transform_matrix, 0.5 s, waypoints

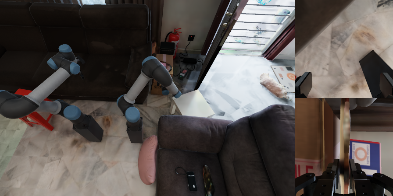R 628 -530 470, 100 7 -6, 6 0 100, 12. L 328 242 740, -3 0 -100, -68 -73 2, 85. Camera -481 -388 1698, 53 2 -85, 4 -100 0
right matrix: -0.069 0.056 0.996 0.628 0.998 -0.002 0.069 -0.530 0.006 0.998 -0.056 0.470; gripper: 0.012
left matrix: 0.732 -0.681 -0.032 0.328 -0.681 -0.732 0.001 0.242 -0.024 0.021 -0.999 0.740; gripper: 0.085

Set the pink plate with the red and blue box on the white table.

right matrix: 0.344 0.019 0.939 0.580 0.939 -0.003 -0.344 -0.587 -0.003 1.000 -0.019 0.591; gripper: 0.000
left matrix: 0.732 -0.681 -0.032 0.327 -0.681 -0.732 0.001 0.242 -0.024 0.021 -0.999 0.740
